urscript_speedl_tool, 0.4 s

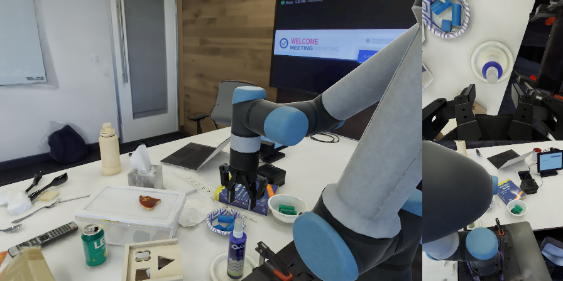R 93 408 634, 0 100 0, 80 -1 -60, 52. Camera 667, 1 35 94, 100 -3 0

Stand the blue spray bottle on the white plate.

speedl(in_tool([0.001, 0.000, -0.004, 0.00, 0.00, 0.00]), a=5)
rq_move(99)
